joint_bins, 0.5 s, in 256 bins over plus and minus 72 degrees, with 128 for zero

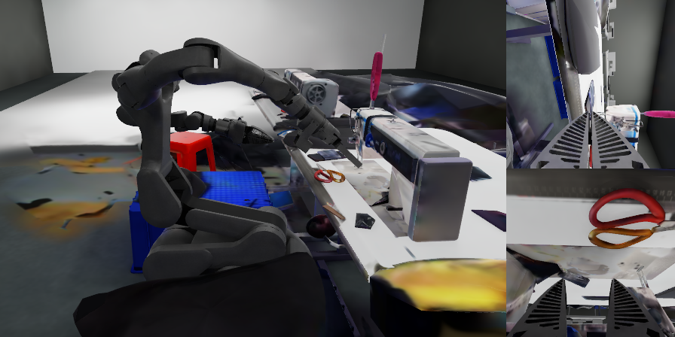R joints 36 -40 -127 -106 -44 13 40, 708 -81 83, 72 16 -67, -23 97 -2, 78. L joints 151 22 -5 -162 -100 -14 17, 405 232 54, 98 -6 -21, 21 -6 98, 1. Camera 518 -1419 529, -11 93 -34, 99 11 0

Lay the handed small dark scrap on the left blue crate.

112 123 129 139 114 114 129 169 163 114 71 139 84 159 114 0
